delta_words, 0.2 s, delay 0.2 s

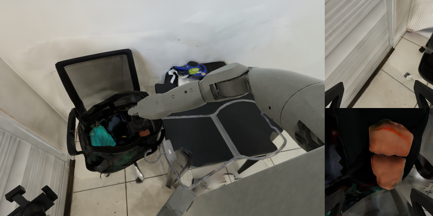R -113 852 395, -2 100 6, 90 -1 44, 81. L -493 726 42, -63 64 45, 67 14 73, 89. Base. Head -49 57. Camera 838, 1 84 54, 100 -1 0

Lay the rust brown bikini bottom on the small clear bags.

R right 1 down 7 near 3 tipaway 0 close 1
